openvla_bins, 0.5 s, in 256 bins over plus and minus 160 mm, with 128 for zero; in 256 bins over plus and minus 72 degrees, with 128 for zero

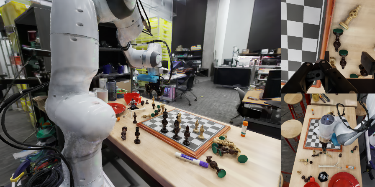R 91 33 915, 4 94 34, -75 -20 63, 54. Camera 399, 0 -97 -26

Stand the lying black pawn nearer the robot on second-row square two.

128 160 136 128 128 128 165
